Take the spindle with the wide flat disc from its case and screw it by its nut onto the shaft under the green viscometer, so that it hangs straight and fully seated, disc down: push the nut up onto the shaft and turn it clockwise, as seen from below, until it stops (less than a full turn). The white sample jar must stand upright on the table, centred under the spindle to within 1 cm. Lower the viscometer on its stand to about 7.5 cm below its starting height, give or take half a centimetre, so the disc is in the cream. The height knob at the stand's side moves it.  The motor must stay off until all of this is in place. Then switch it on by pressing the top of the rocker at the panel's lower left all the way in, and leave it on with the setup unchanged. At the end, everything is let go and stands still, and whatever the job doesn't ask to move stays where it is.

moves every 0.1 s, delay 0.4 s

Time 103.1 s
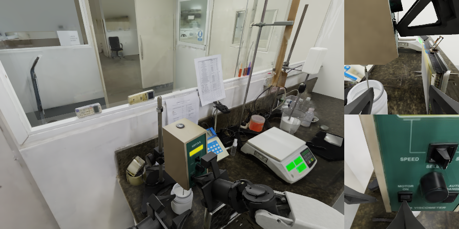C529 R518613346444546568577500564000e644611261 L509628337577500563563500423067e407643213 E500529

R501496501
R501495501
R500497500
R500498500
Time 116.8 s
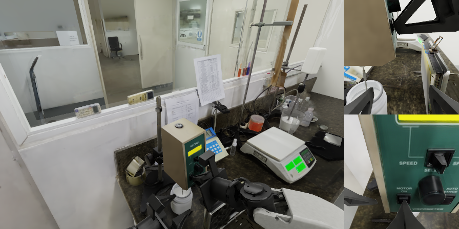C529 R517613346444547569577499563000e645607265 L509628337577500563563500423067e407643213 E500529

R496487505
R496486506
R496484506502500503500
R495482507502500503500
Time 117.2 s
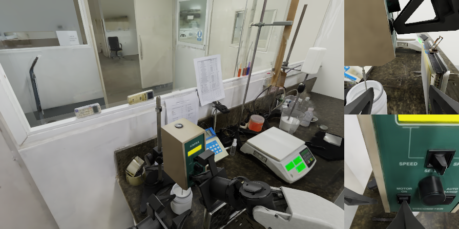C529 R517613346445548568577499564000e644606266 L509628337577500563563500423067e407643213 E500529

R496483506503500503500
R496483506503500503500e499494506
R497484506503500503500e500494505
R497485506503500503500
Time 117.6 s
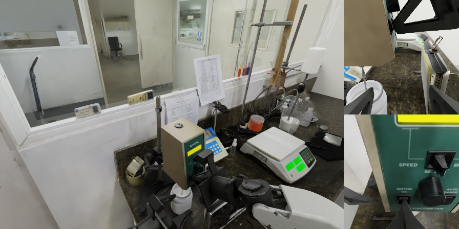C529 R517612346445550567577499564000e644606266 L509628337577500563563500423067e407643213 E500529

R499487506503501503500
R499489505503501502500
R499489505503501502500
R499489504502501502500
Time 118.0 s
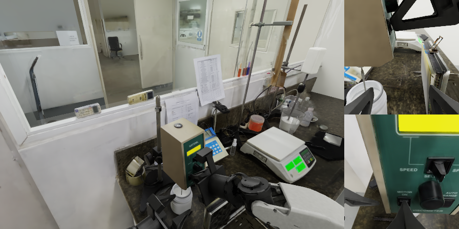C529 R516611347444550567577500564000e644605268 L509628337577500563563500423067e407643213 E500529

R506492496502501502500
R513495487502501502500
R518509480500500500522
R519519481498500499522
R515520483498500499517
R509512490
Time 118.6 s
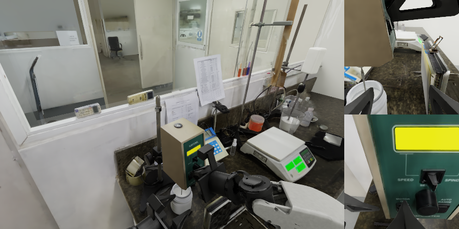C529 R516607347443545569577500564000e645605267 L509628337577500563563500423067e407643213 E500529

R507510491499500499529
R507510492498499499529
R507511490498499499517
R508511493
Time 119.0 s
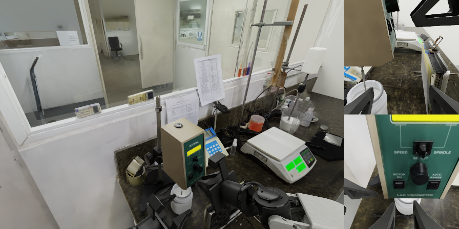C529 R522610342444545570578499563021e651602260 L509628337577500563563500423067e407643213 E500529

R506510492
R506510492
R506509492
R506509493
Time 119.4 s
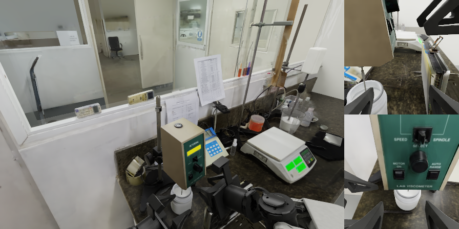C529 R524612340444545569577499563049e653601257 L509628337577500563563500423067e407643213 E500529

R504507495
R502505496
R501504497
R501504497
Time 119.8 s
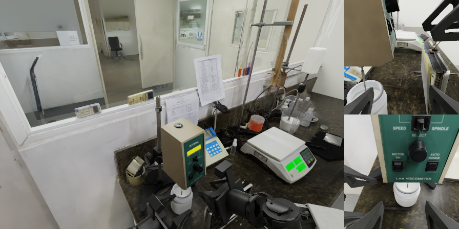C529 R526614338444545570578499563049e655601255 L509628337577500563563500423067e407643213 E500529

R501504497
R501504497
R501504498
R501502499
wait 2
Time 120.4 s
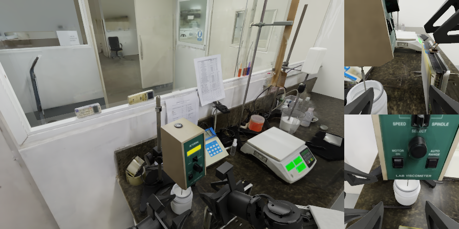C529 R527614337444545570577499563049e655600254 L509628337577500563563500423067e407643213 E500529

hold
hold
hold
hold
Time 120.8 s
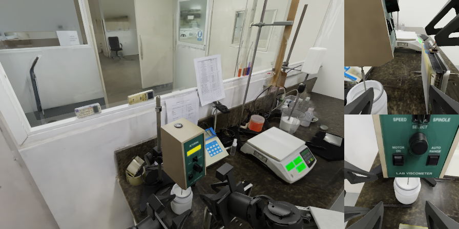C529 R527615337444545569577499563049e655600254 L509628337577500563563500423067e407643213 E500529

hold
hold
hold
hold
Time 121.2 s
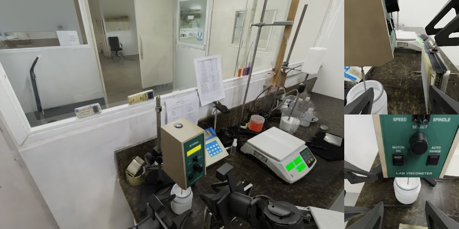C529 R527615337444545569577499563049e655600254 L509628337577500563563500423067e407643213 E500529

hold
hold
hold
hold
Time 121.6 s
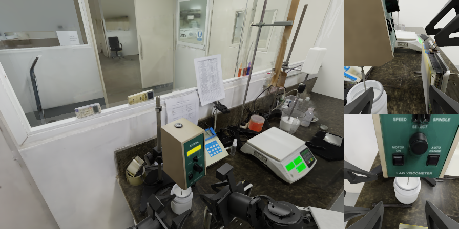C529 R527615337444545569577499563049e655600254 L509628337577500563563500423067e407643213 E500529

done
